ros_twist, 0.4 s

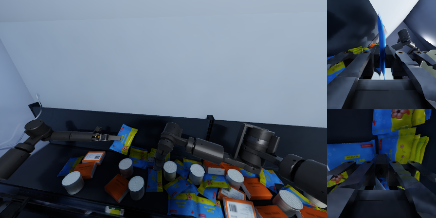R 566 38 47, 43 15 -89, 90 -12 42, 0. L 553 226 266, 4 -100 -8, -74 -8 67, 8. Base. Camera 107 -1 653, 90 -1 -44, 0 -100 1

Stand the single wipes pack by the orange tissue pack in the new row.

right_twist: {linear: {x: 0.004, y: -0.001, z: -0.018}, angular: {x: 0.01, y: 0.00, z: 0.00}}
right_gripper: {position: 0.000}
left_twist: {linear: {x: -0.021, y: -0.045, z: 0.008}, angular: {x: -0.29, y: 0.30, z: 0.08}}
left_gripper: {position: 0.002}
cmd_vel: {linear: {x: 0.000, y: 0.000}, angular: {z: 0.000}}
